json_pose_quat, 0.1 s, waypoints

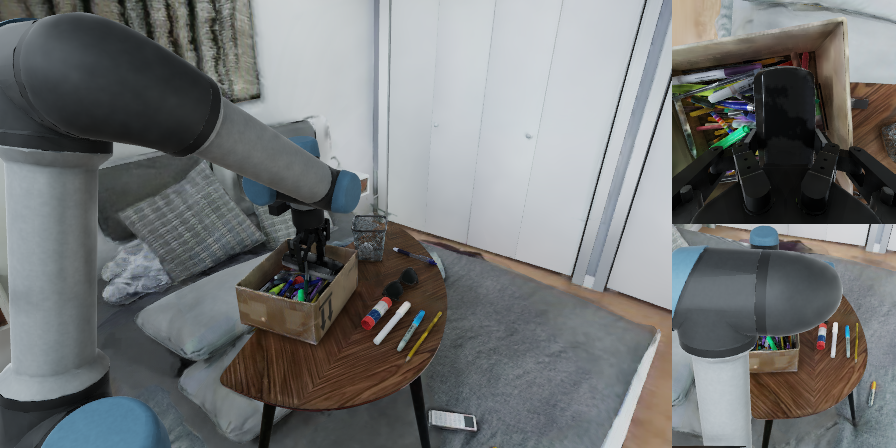R 549 176 96, 0 0 -100, 100 6 0, 63. Camera -48 -365 599, 71 55 -45, 59 -81 -6
{"arm": {"position": [0.549, 0.176, 0.096], "rotation": [0.001, 0.687, 0.727, 0.000], "gripper": 0.063}}

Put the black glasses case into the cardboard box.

{"arm": {"position": [0.547, 0.176, 0.093], "rotation": [0.000, 0.685, 0.728, 0.000], "gripper": 0.073}}
